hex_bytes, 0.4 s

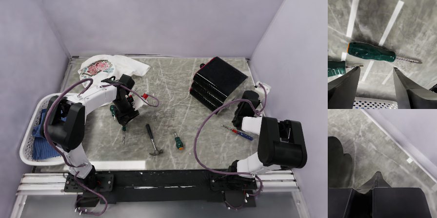R 445 762 493, 60 32 73, 78 -3 -62, 0. L -180 802 407, 16 99 0, 40 -7 -91, 56. Camera 860, 2 86 50, 100 -2 0

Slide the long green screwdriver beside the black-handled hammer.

80E79489F98C8C07C6FEE80681980493483319C514
